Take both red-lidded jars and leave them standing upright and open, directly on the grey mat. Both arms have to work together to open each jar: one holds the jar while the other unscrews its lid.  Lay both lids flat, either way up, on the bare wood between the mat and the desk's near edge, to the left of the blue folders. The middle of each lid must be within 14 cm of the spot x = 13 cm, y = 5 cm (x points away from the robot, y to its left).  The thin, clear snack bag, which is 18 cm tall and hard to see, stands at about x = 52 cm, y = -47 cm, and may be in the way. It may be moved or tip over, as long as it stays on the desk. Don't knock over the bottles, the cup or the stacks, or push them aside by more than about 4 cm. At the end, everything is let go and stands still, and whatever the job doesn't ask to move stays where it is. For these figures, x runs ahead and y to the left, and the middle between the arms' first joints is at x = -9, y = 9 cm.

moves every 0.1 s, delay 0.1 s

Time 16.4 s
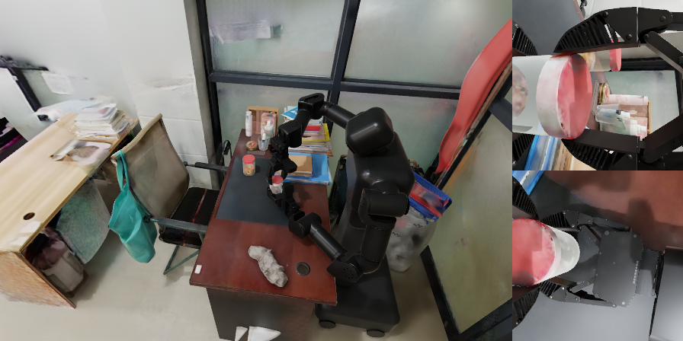C541 R531740502500600500415500448070e584665568 L529751508467517593594500534067e605742386

R500501502501481500490
R499501502501476500490
R499501502500474500490
R499501502500475500490
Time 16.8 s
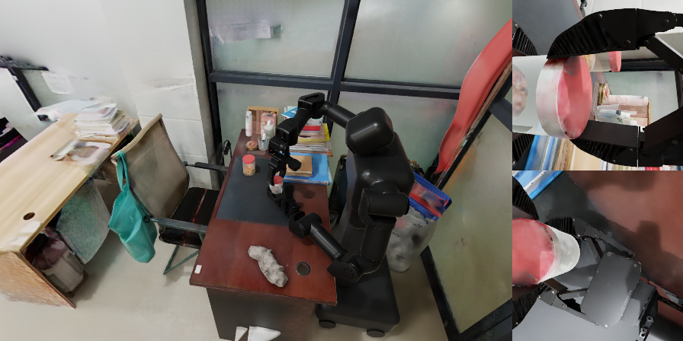C541 R531740502500600500437500422070e584665568 L529751508467517593594500534067e605742386

R499501502500475499490
R499501502501475499490
R499501502501475500490
R499501502500474500490e492505492
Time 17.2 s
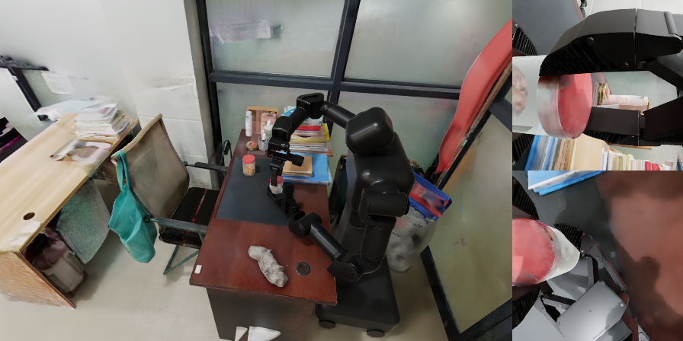C541 R531740502500600500470500404070e582665567 L529751508467517593594500534067e605742386

R499501502500474500490e491506491
R499501501500475500490
R499501501501475500490
R499501502501475500490
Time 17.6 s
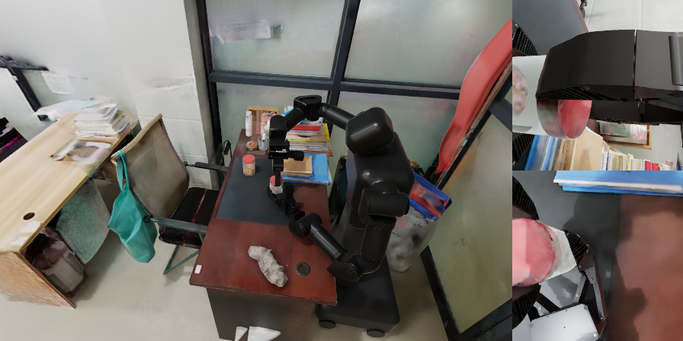C541 R531740502499600500509500400070e578665562 L529751508467517593594500534067e605742386

R499500502501475500490
R499500502501474500490
R499499502500477499490e489507485
R498498501500481499490e491507486
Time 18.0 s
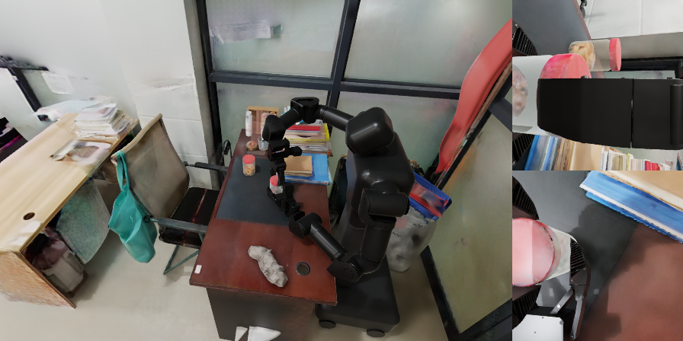C541 R532740502500600500545500411070e574666556 L529751509467517593594500533067e605742386

R498494501500486500490
R498490501500490501490
R498489501500495501490
R498489501
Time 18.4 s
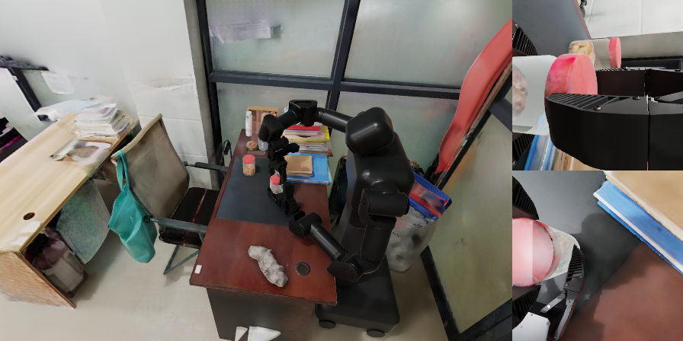C541 R532737502500600500558500419070e572667553 L529751509467517593594500533067e605742386

R498492501 L498501499
R498495501
R499497500
R498498500
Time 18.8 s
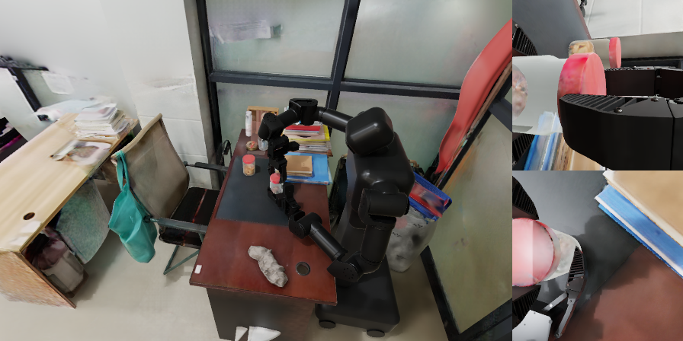C541 R531736502500600500558500419070e571665553 L529751509467517593594500533067e605742386

R499498500
R499498500
R499498500
hold
hold
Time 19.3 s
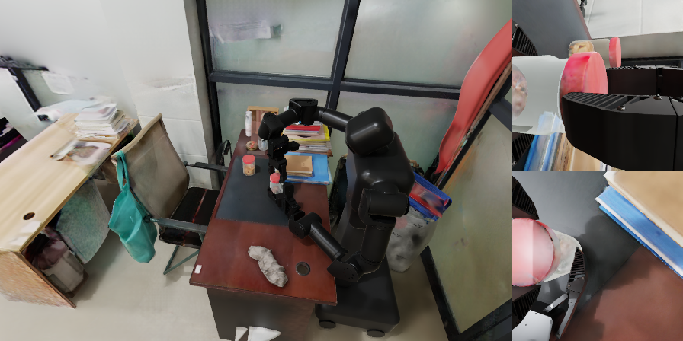C541 R531736502499600500558500419070e573664554 L529751509467517593594500533067e605742386

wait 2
R513492498500506500490
R526485497500512500490
R523488500501509500490
R526498499501509500490 L499500499499500500514e493498495
R533504497501513500490 L499500499499500500514e492497494
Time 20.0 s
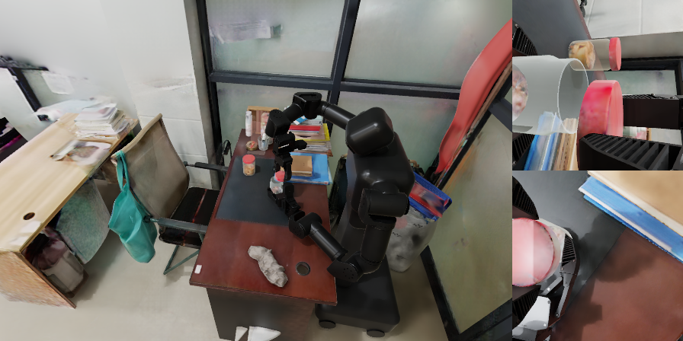C541 R540731501499600500544500410070e578659561 L529752508467518593594499534068e605742386

R527504499500509500490 L499499500500501501512
R527506498500509500490 L501496502501501501520
R531508497500513500490 L501497501501500500516
R527507497500509499490 L501497501501500500512
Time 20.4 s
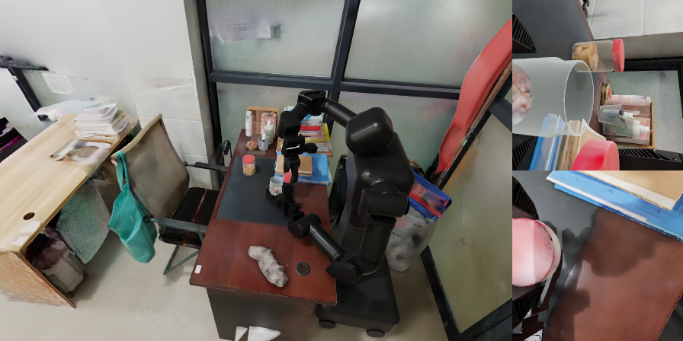C541 R551733500499600500527501404070e585660568 L529752508467518593594500533089e604741383

R524511497500508499490 L505495487500500500506e500496483
R525517497500510499490 L510493473e507493470
R528520498500510499490e514518513 L511495468
R525523498500510499490e513521511 L511495467
